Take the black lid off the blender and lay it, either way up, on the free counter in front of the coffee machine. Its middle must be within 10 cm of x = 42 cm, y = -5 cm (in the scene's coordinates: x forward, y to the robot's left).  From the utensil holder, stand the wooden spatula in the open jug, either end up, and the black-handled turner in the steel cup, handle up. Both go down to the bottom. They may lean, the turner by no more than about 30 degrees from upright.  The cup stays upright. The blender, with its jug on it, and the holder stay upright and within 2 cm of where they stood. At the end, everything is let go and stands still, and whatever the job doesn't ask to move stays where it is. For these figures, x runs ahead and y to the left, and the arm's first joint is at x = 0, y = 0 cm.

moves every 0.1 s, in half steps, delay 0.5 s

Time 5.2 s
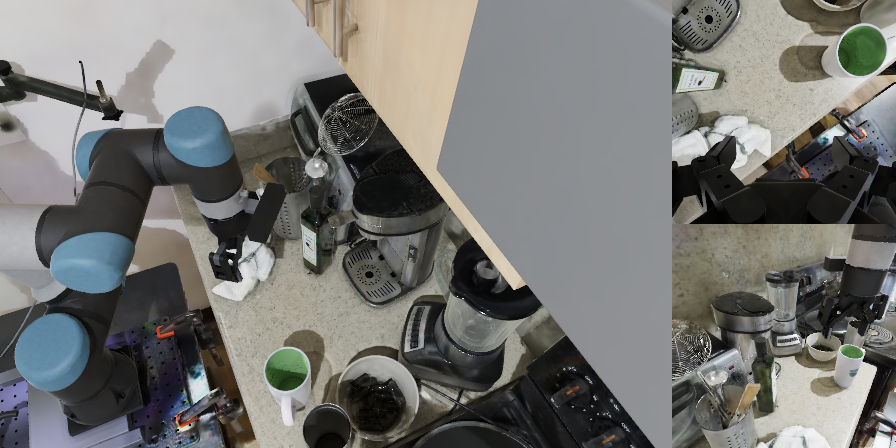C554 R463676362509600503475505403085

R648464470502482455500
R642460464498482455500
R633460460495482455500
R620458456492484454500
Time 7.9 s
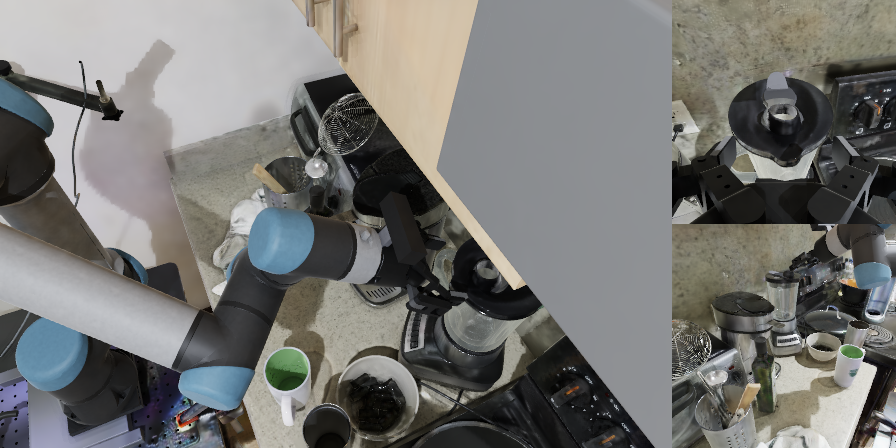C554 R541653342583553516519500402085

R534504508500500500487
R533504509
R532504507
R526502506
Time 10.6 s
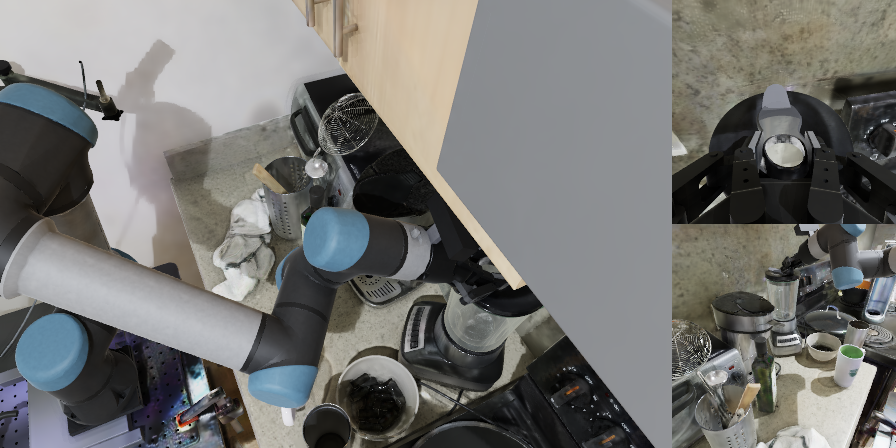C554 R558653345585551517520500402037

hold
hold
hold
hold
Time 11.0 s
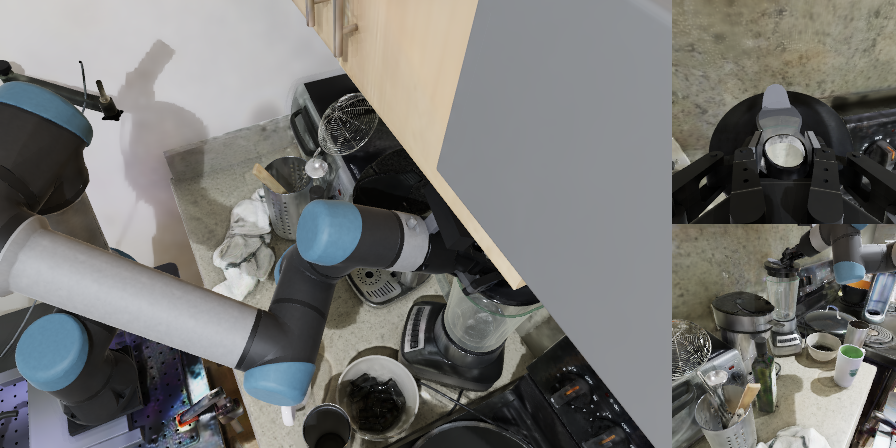C554 R558646345587546517520500402037

R491500505
R471498518498504501490
R441498538497510499490
R407496554496518500490
R374498561495522498490
R346500561495524496490
R325506552496526493490
R308510541497530490490
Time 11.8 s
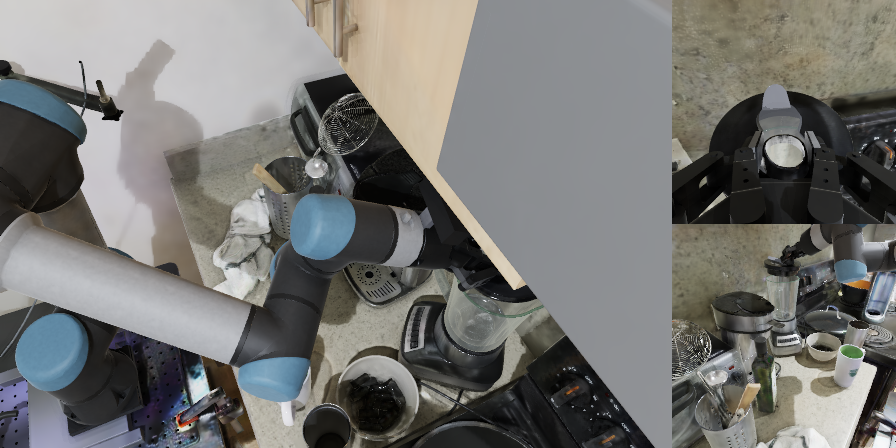C554 R553645348588546515517499401037

R298516524497532490490
R294522505498530488490
R303528488501528486490
R317532476502526483490
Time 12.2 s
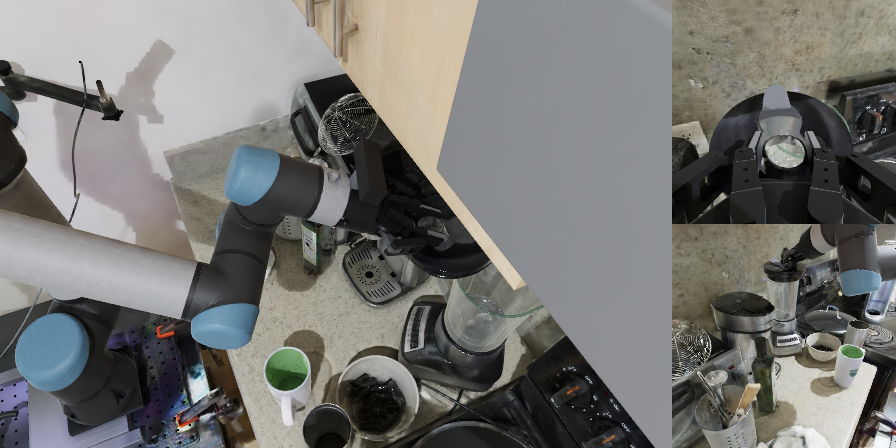C554 R527645359590544500502496400037

R338534469503524485490
R366532465502520487490
R400528469501514490490
R438520480501508493490
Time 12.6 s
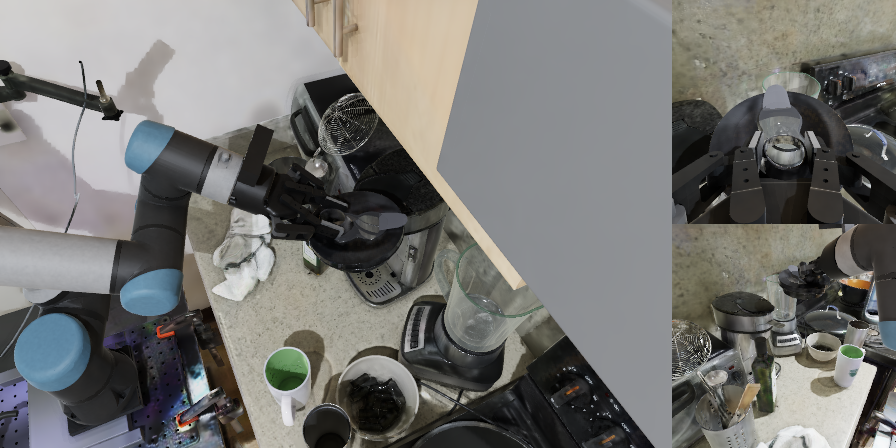C554 R490648361591537482482495402037

R473512492
R493506499
R500504500
R500504500
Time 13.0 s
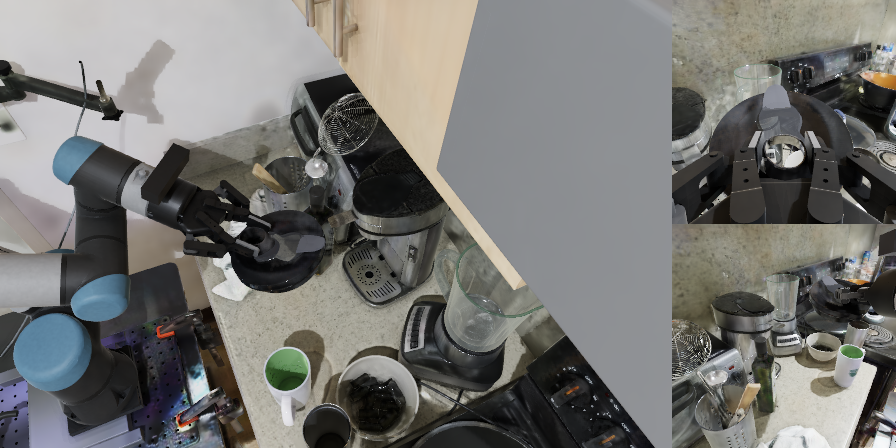C554 R464653355591529470469500405037

R500506500
R500506500
hold
hold
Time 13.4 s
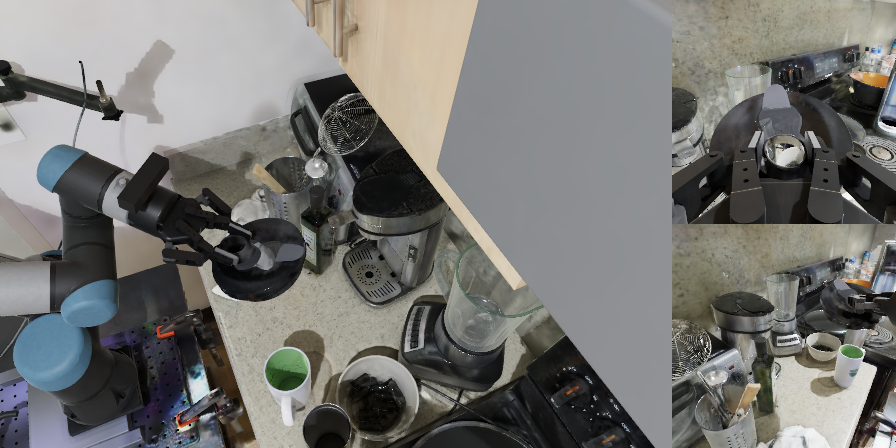C554 R460654353591527469467500405037

hold
R504508503501502502490
R514524508503502505490
R528548517505504509490
R539572524508504509490
R544596530509508511490
R545616535510510513490
R539634538509512516490
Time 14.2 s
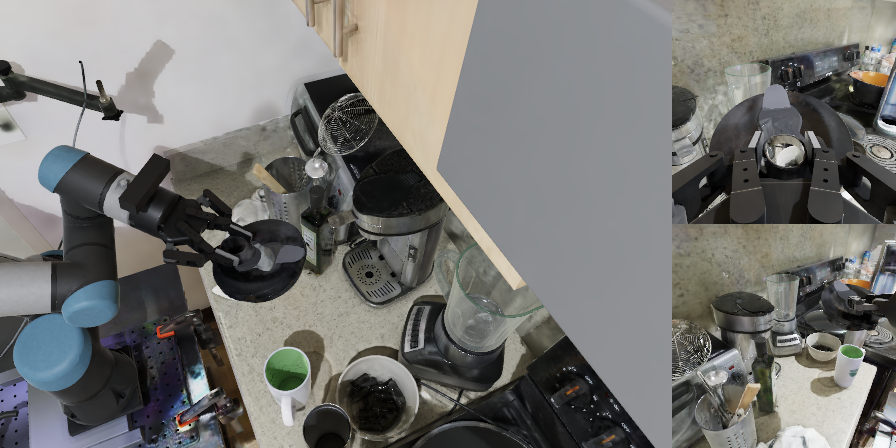C554 R461656354590529468467500406037

R532646537508512514490
R519654533508512514490
R507656528505512513490
R495650524504512511490
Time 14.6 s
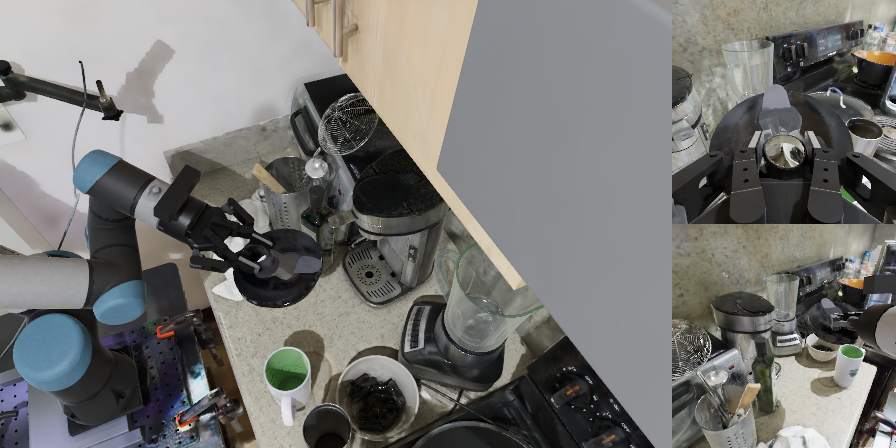C554 R469673359586537466462502407037

R487638518501512511490
R480622513500510509490
R479600507498508505490
R480576505499506503490
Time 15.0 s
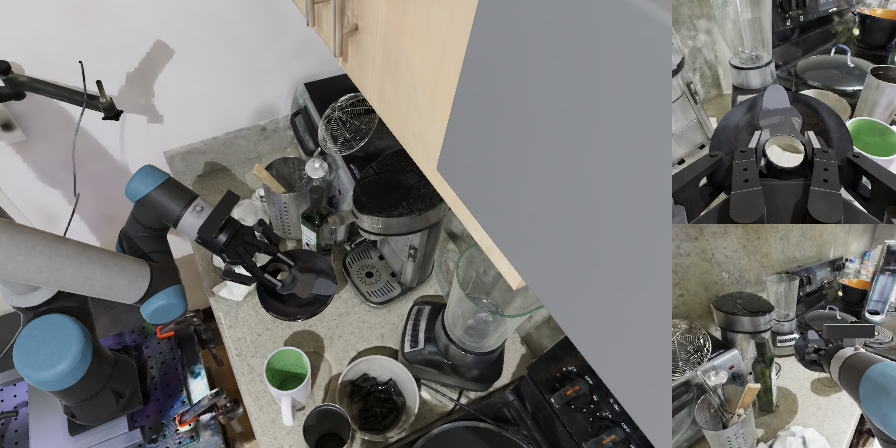C554 R473700365580546461455503411037

R487546501
R493520499
R497504499
hold
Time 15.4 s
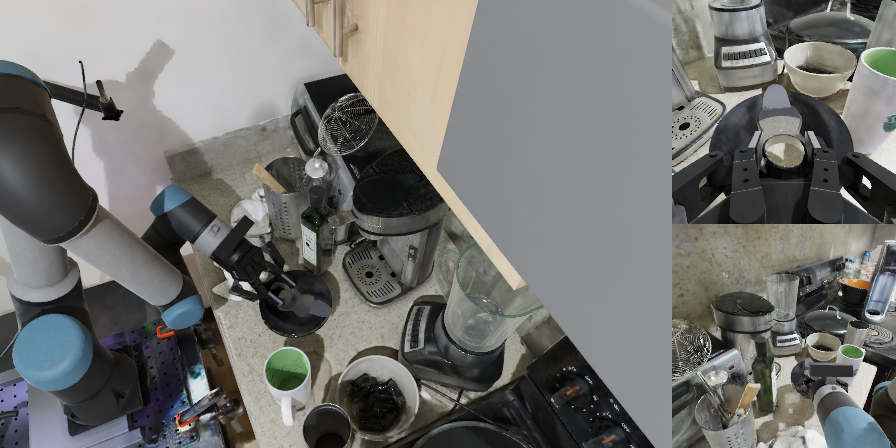C554 R470724368574551456449500414037

hold
hold
R500510500
R500522500
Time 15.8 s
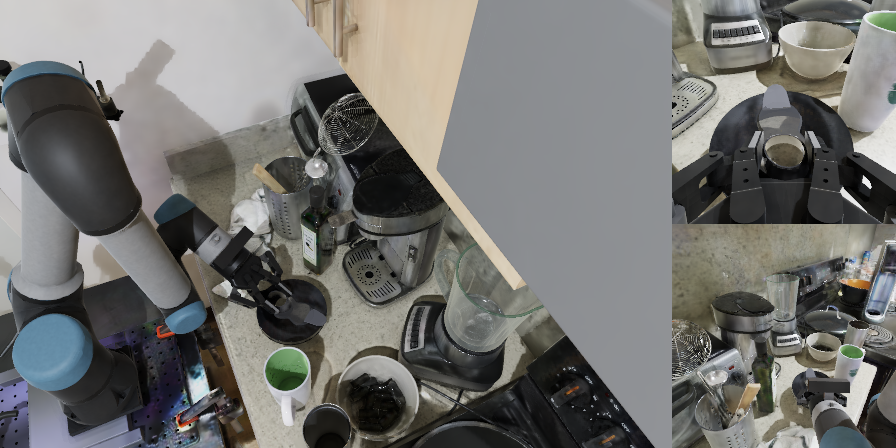C554 R468730368573551455448500415037

R500528500
R503526501
R503514501500502500514
R503506501500502500513
R501500502500500500513
R501498502502500499509
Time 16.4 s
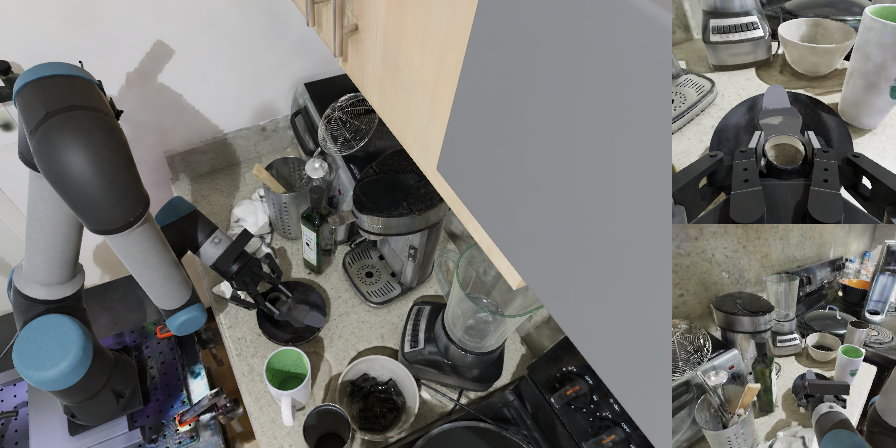C554 R468733368573551455448500415037

R503500501
hold
hold
hold
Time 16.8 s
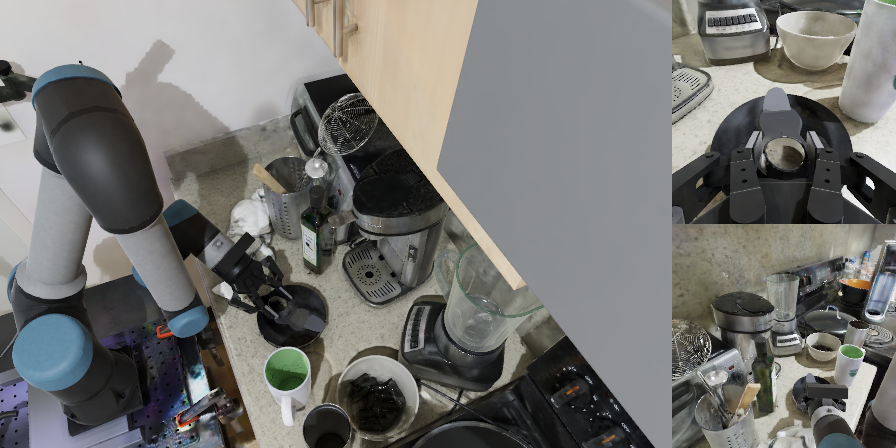C554 R468735368573552455447499415050

hold
hold
hold
R490480503500500500506
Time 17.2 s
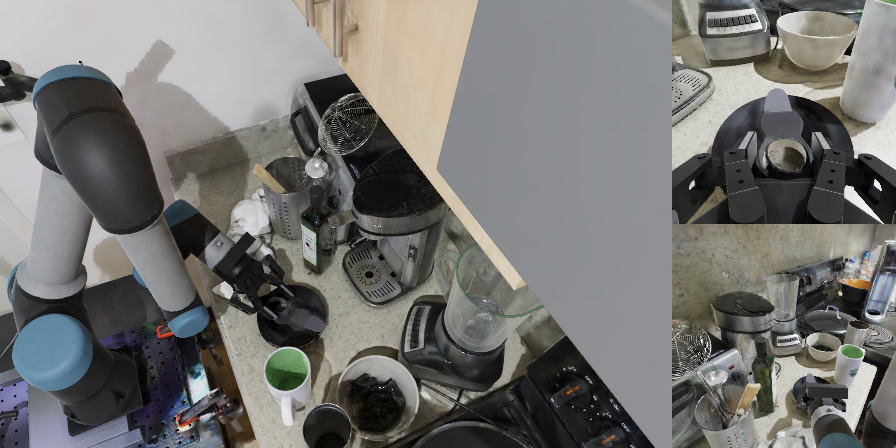C554 R468735368573552455447500415050

R483462507500500500506
R474434510500500500515
R467424511500500500509
R468430509500500500513
R474446507499500498505
R488474502500500500505
R494488501
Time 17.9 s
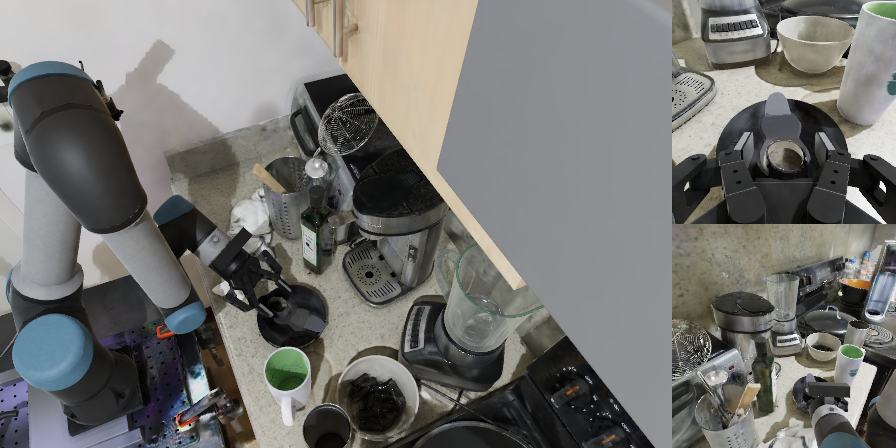C554 R466729369573552455447500415056

hold
hold
hold
hold
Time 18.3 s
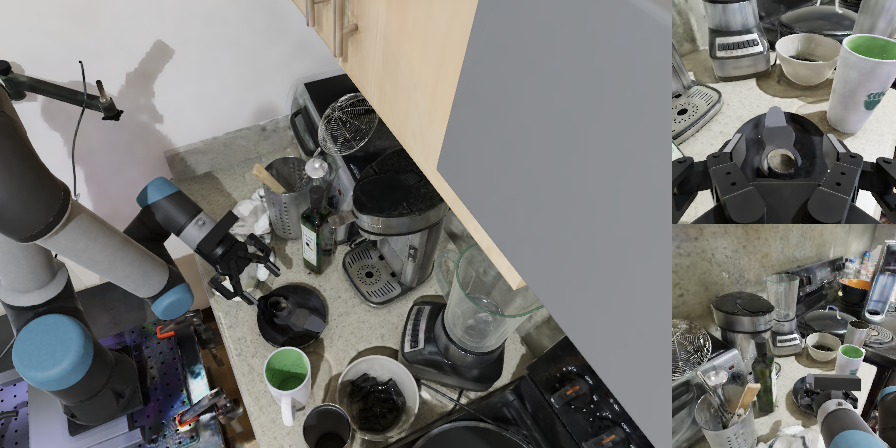C554 R461718370573551455447500415070

R498500501
R501504502499496503500
R504508507499490510500
R506512510500484516500
R507514517500480521500
R509514520499476523500
R509514525500472525500
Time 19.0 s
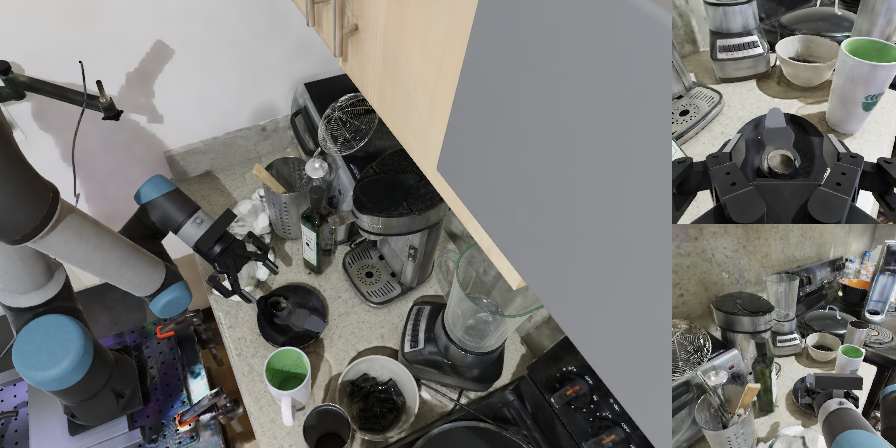C554 R461718371573552455448500415070

R509512529500466525500
R509510536502460524500
R506506540502454524500
R504500544504452523500
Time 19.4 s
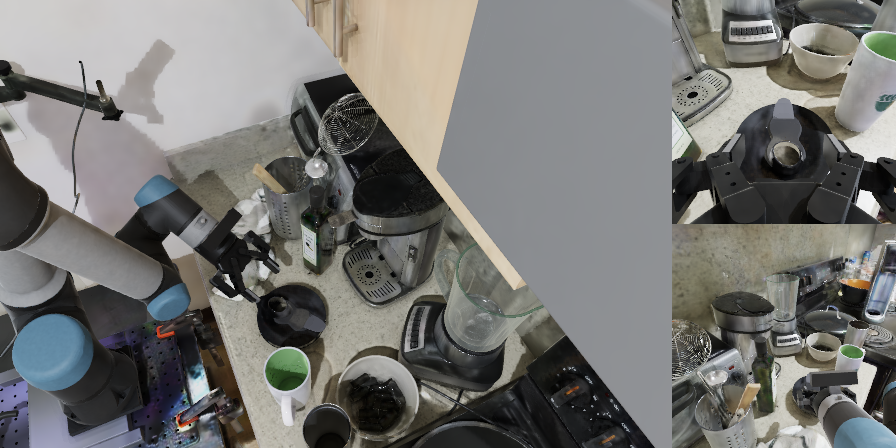C554 R462721373571561464459494409070

R503494546505448520500
R501486550504444516500
R498476554506440510500
R495466556506438503500
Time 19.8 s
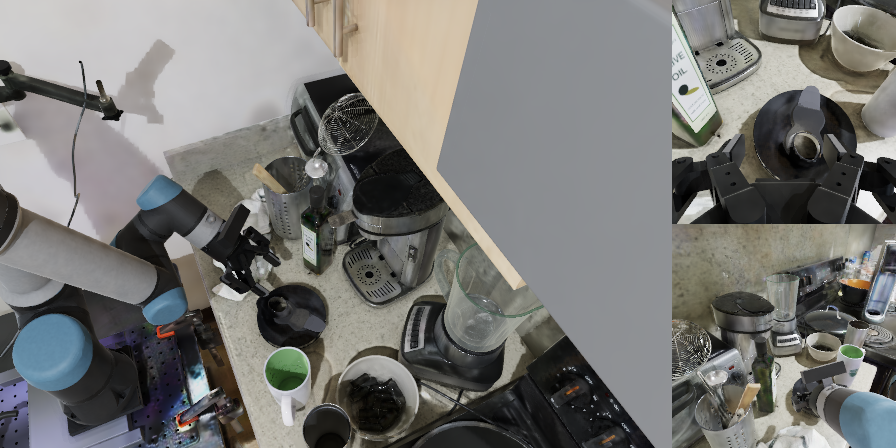C554 R464723380567572482484490402070

R495458556508438498500
R492450555509438492500
R488444552510440490500
R486436549512442484500
